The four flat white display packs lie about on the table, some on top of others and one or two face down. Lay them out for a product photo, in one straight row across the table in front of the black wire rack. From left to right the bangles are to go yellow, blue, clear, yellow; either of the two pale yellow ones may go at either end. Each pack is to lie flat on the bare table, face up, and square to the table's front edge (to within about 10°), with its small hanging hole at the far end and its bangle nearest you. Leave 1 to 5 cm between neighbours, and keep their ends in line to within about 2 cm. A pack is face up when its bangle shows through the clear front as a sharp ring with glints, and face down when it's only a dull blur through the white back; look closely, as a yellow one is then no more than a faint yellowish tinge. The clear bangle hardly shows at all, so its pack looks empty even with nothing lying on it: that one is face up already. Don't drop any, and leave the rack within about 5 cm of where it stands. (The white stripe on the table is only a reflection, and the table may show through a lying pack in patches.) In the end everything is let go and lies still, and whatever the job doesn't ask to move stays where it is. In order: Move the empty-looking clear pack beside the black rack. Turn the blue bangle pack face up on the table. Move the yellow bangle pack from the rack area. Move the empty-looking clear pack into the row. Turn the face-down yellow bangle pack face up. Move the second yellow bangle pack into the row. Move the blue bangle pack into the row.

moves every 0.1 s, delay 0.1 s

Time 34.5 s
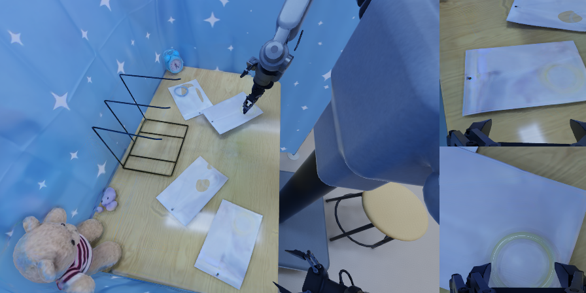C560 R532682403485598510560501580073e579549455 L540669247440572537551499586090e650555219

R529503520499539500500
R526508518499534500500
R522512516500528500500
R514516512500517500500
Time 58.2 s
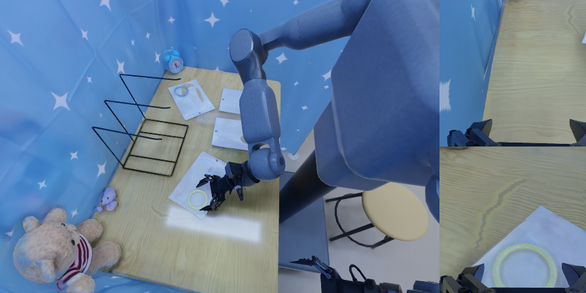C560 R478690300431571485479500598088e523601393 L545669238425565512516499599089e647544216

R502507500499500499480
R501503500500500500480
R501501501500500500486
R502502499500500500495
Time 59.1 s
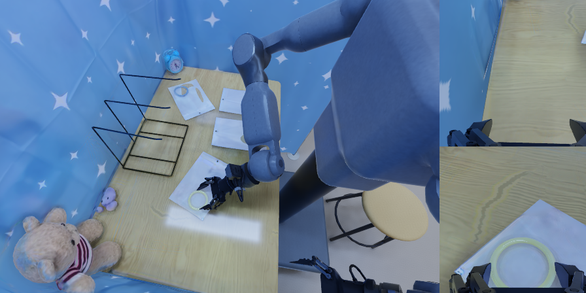C560 R478692300432571485479500598073e525604394 L545669238425565512516499599089e647544216

R496467500
R495477499e501497507
R495490499e503502504
R498498501
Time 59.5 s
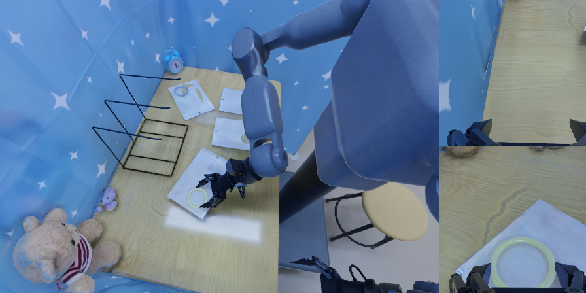C560 R479683300432572485479500598073e524601396 L545669238425565512516499599089e647544216

R498497501
R498497501
R498497500
R498498500
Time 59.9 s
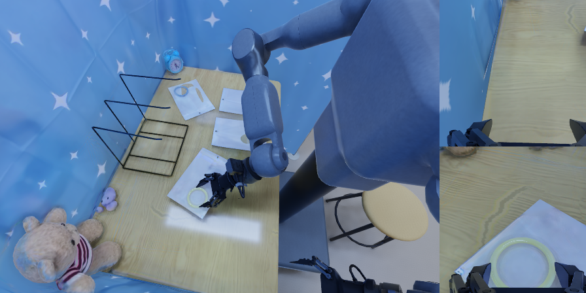C560 R479683300432572485479501598073e525602396 L545669238425565512516499599089e647544216

R499498500
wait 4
R496499499500494500500
R493499498500488500500
R488500502501478501500
R486500502501470501500
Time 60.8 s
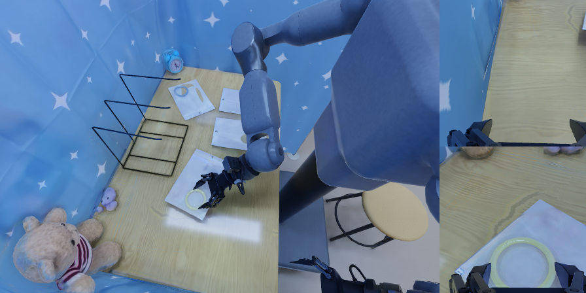C560 R477682297435571474465502594073e524597401 L545669238425565512516499599089e647544216

R486499508501467501500
R488498507501465501500
R497500507502465501500
R504500504502464502500
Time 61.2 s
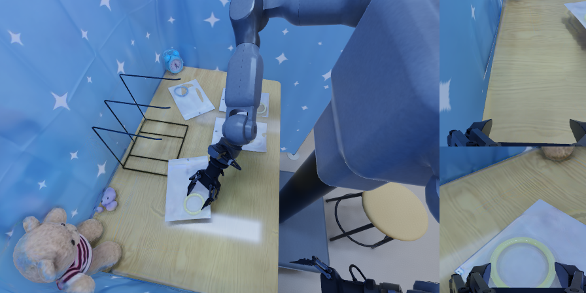C560 R476682294457571443422503562073e522580413 L545669238425565512516499599089e647544216

R520502499502464502500
R529502496501464502500e490480493
R545503490501463500500e488487486
R552504489501464500500
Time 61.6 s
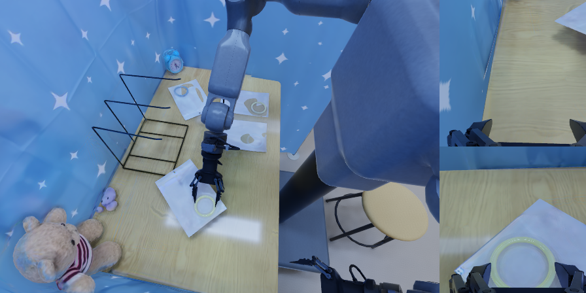C560 R488682292493571430401501511073e518569413 L545669238425565512516499599089e647544216

R561503485500465501500
R566504485501466501500
R560509486501472500500
R549512487500477500500e492514475
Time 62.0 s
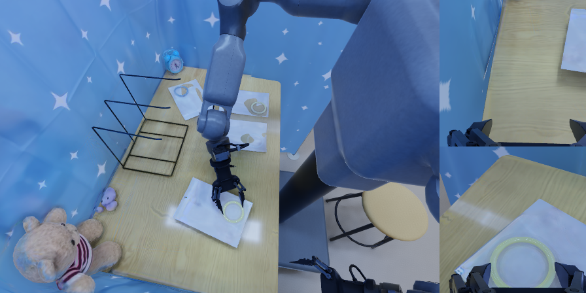C560 R512683287527571435407500462073e512567403 L545669238425565512516499599089e647544216

R532518493500486499500e499522485
R518519493499494499500
R508515497
R505510499
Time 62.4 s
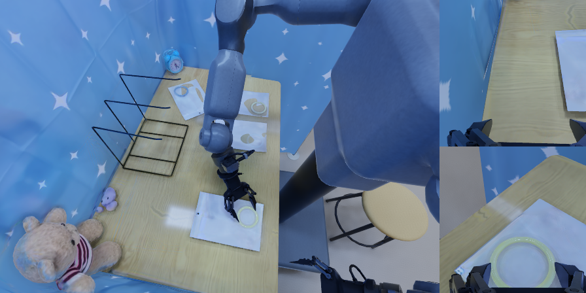C560 R523689284537571441415500447073e511572397 L545669238425565512516499599089e647544216

R502506500500500499516e504511502
R502503500500500499516e504509503
R502501499500500499512
hold
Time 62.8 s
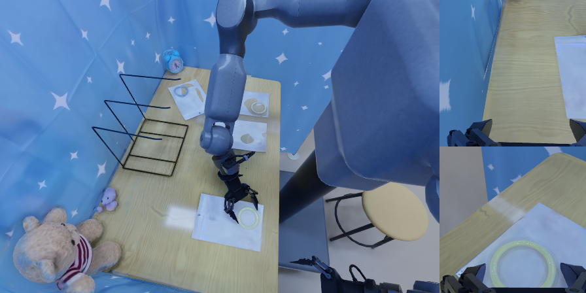C560 R524691284538571441416500446087e512575397 L545669238425565512516499599089e647544216

hold
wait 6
R500492500
R500484500
R495473508499505501500
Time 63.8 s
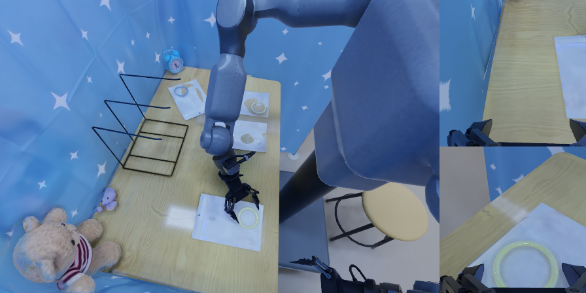C560 R525690284539571442416501445089e512574399 L545669238425565512516499599089e647544216

R490467517499510501500e513483539
R484474539500519500500e529485561
R478482553499527500500
R477491568500533499500
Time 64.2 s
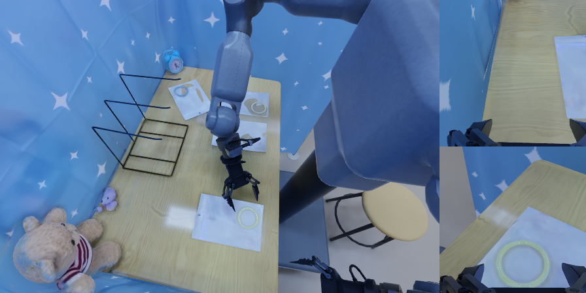C560 R520680293526571435407500463089e520569414 L545669238425565512516499599089e647544216

R477495573501535499500
R477496575501536499500
R476496574500536499500
R476497574501536499500
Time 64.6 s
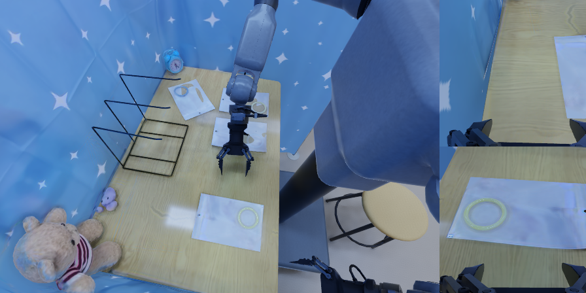C560 R510678321492571430401500512089e543565440 L545669238425565512516499599089e647544216

R476498573502537499500
R475498571501537498500
R475499571501536498500
R471498570502536498500
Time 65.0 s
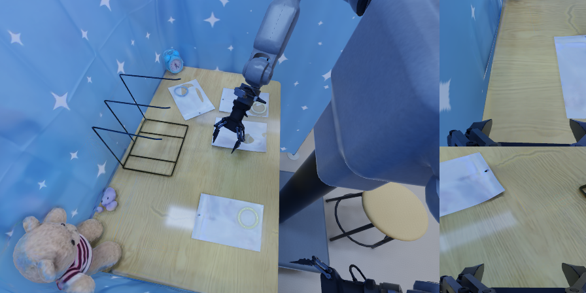C560 R499677351459573446421501561089e566562451 L545669238425565512516499599089e647544216

R471498568502536498500
R469498565502536497500
R469499564501536496500
R465499562501536496500
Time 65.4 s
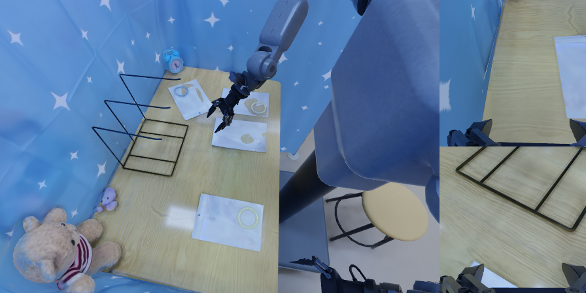C560 R487678380441577476464501593089e574561453 L545669238425565512516499599089e647544216

R462500561501536496500
R459499558500536496500
R458499558499536495500
R455499557498536495500
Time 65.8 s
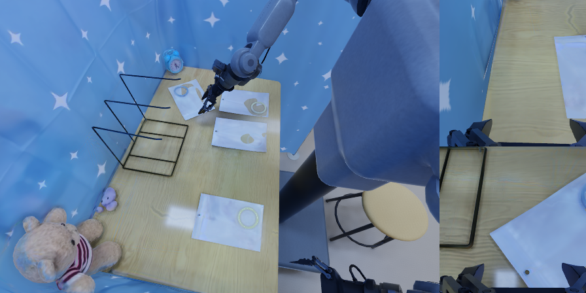C560 R474679406445583510519501598089e567563451 L545669238425565512516499599089e647544216

R452497558498537496500
R452497555498535497500
R454498552497534497500
R465499538497525498500
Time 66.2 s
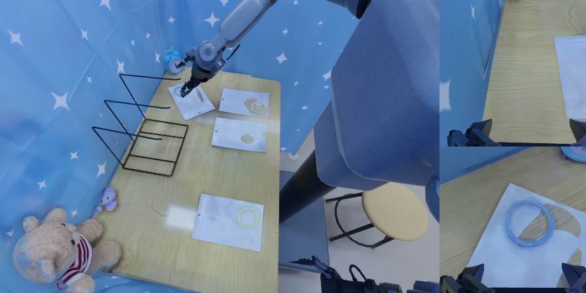C560 R459681430464588532567501574089e553567445 L545669238425565512516499599089e647544216

R474498525498516499500
R489500511499508499500
R495499503
hold
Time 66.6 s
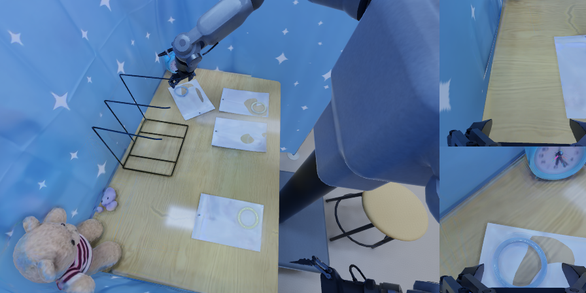C560 R450680439473589536581501559089e544569440 L545669238425565512516499599089e647544216

hold
hold
R497507502
R495516505
R496526506
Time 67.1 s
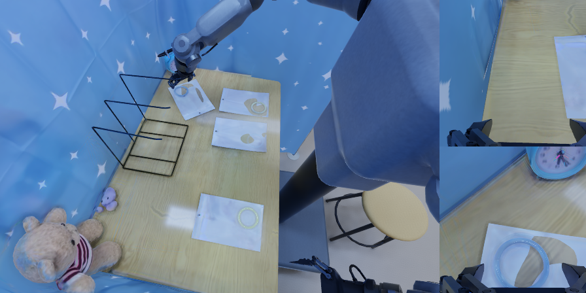C560 R449682440473589536581501559089e543570439 L545669238425565512516499599089e647544216

R497531506
R500524504
R501514502
R500506500501499499480
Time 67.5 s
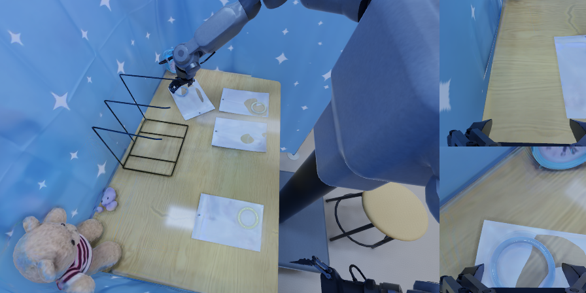C560 R448691442473589536581501558089e541574436 L545669238425565512516499599089e647544216

R500502500501499499480
R501501500500499500486
R502503499500500500495
R502503499500500499495
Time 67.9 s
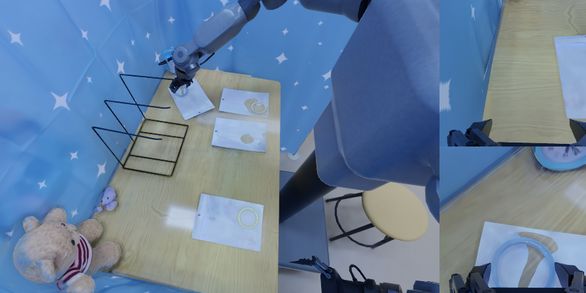C560 R447691442473589536581501559073e540575436 L545669238425565512516499599089e647544216

R502503499
R502495499499499500506
R502488499
R501476501
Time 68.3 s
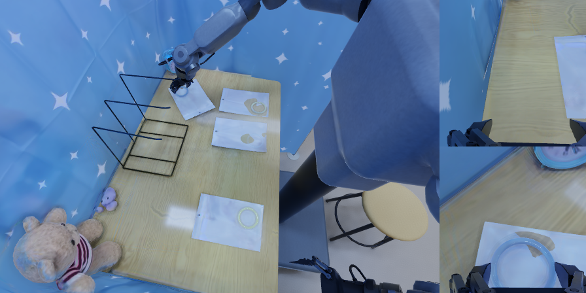C560 R448691441473589536581501559073e540574436 L545669238425565512516499599089e647544216

R498468502
R496477501
R496489501
R499497500
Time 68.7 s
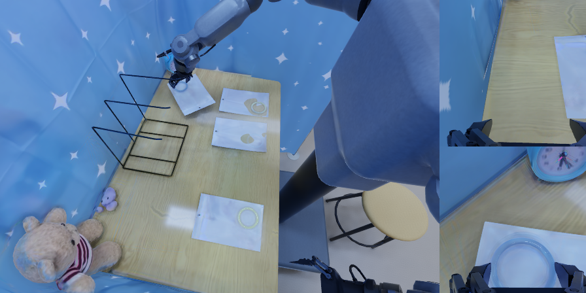C560 R448683442473589536581501559073e543570439 L545669238425565512516499599089e647544216

R499498500
R498498500
R498498500
R499498500
R499498501
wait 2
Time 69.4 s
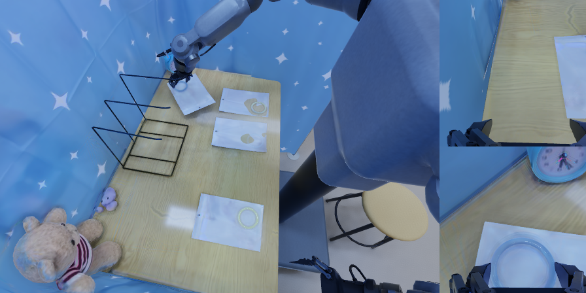C560 R448682442473589536581501559073e543570439 L545669238425565512516499599089e647544216

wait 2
R504500494500495500500
R508500489501489500500
R518500479501477499500
R525501470500468499500
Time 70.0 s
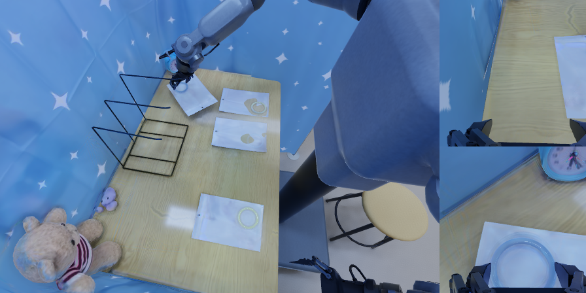C560 R449682438468589532572501569073e546569441 L545669238425565512516499599089e647544216

R532501467500465499500
R535501467500463499500
R535500466500463500500
R534500467500463500500
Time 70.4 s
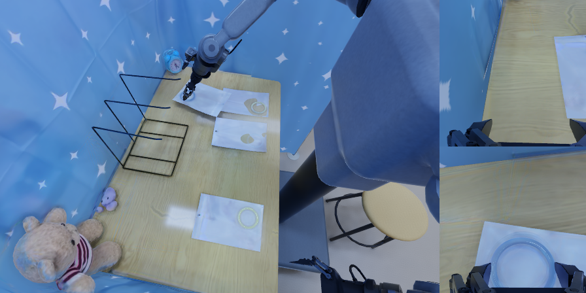C560 R460682423456589511525501597073e559563449 L545669238425565512516499599089e647544216

R534501465500463499500
R533500466501463499500
R532500465500463499500
R532501465500463500500
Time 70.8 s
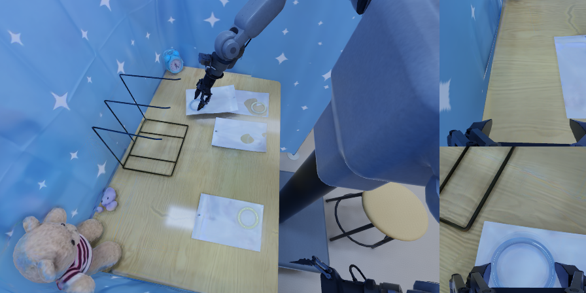C560 R473682407457589485468501595073e569559452 L545669238425565512516499599089e647544216

R531501466500463500500
R531501464500462499500
R529500464501462500500e485489497
R528501463500462500500e478490494
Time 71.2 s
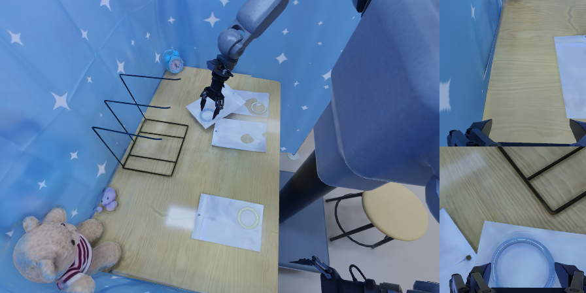C560 R484682394470589466426501568073e571556453 L545669238425565512516499599089e647544216

R529501463500462500500
R528501464501462500500
R530502462501461500500
R528502461500461500500
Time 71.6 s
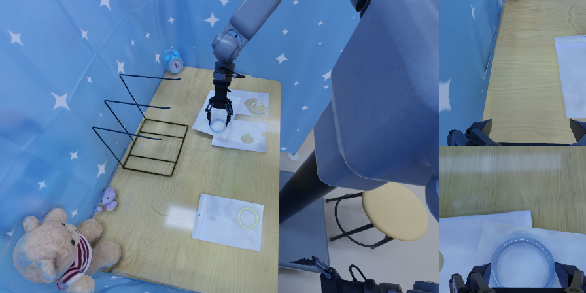C560 R497682377496589455401501511073e559553449 L545669238425565512516499599089e647544216

R530502462500461500500
R530503462501460500500
R530503461501460499500
R530502460500460500500
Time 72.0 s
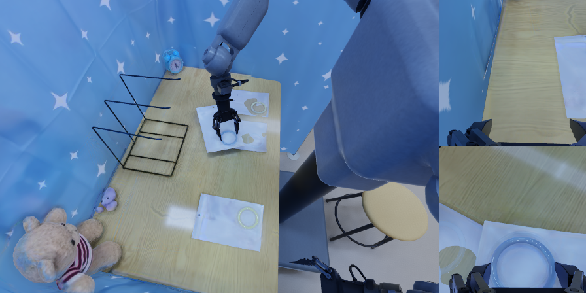C560 R509682361521589460411500455073e543552441 L545669238425565512516499599089e647544216

R531503461500460500500
R533503460500460499500
R532503458500459499500
R532503459500459500500
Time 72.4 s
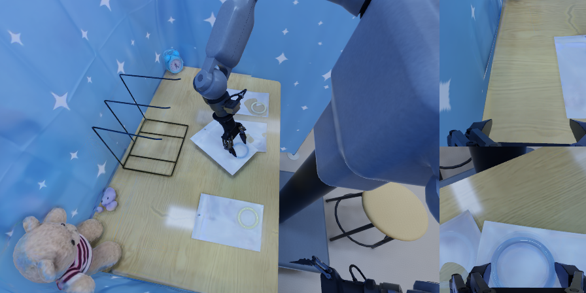C560 R521683346539589478449501414073e524553424 L545669238425565512516499599089e647544216

R528507464500465500500
R525512469500470499500
R517518480500481499500
R511520487500490500500
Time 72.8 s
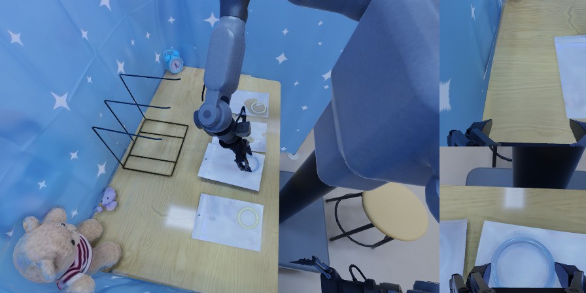C560 R530686333545589497493501400073e512556405 L545669238425565512516499599089e647544216

R506516497500496500500e501522496
R505510500e504520504
R503505499500500499516
R502502499500500499516
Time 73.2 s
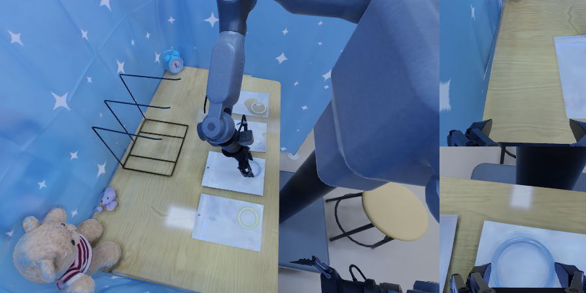C560 R531691331544590500499501400075e511563401 L545669238425565512516499599089e647544216

R502501500500499499512
R502501500
R502501500
R503500500
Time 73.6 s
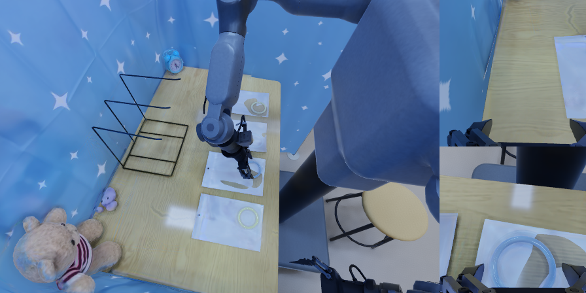C560 R531691331545589500499501400088e511563401 L545669238425565512516499599089e647544216

R502500500
hold
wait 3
R500493500
R500485500
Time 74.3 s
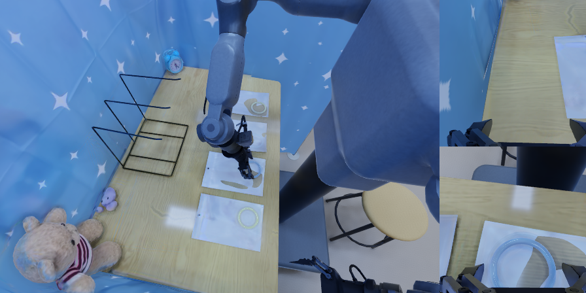C560 R532691331546589501500501400089e511563402 L545669238425565512516499599089e647544216

R499473507500505501500
R498464515500509502500e515476536
R500465535500519503500e533473561
R503469549500528503500
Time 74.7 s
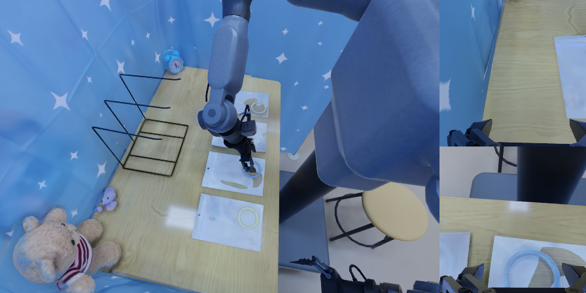C560 R533682334545589499494502400089e513557408 L545669238425565512516499599089e647544216

R506473564501534502500
R506475568501537503500
R507478570501538503500
R507479569501539503500
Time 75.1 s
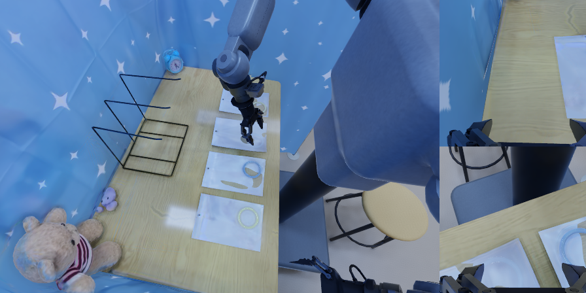C560 R536670360536591479446502416089e546547441 L545669238425565512516499599089e647544216

R507481569501539502500
R506482568501540503500
R505484568502541503500
R505485565501541503500
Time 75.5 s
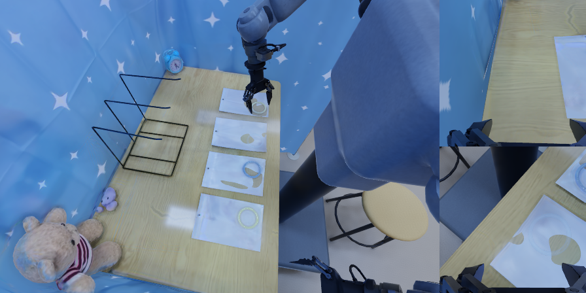C560 R540663390520593469411504455089e597552454 L545669238425565512516499599089e647544216

R502487563501539504500
R503489563501537503500
R503493548501527502500e541503478
R503496533501519501500e522490489
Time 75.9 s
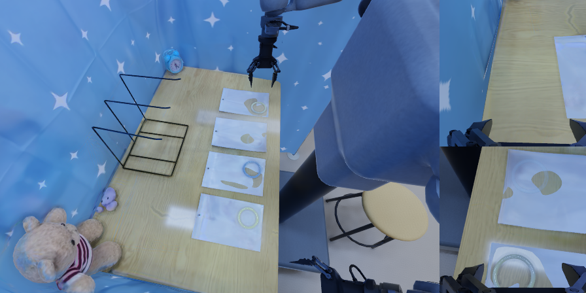C560 R543658412502594466400502499089e631567444 L545669238425565512516499599089e647544216

R505499516501509499500
R503500506
hold
hold
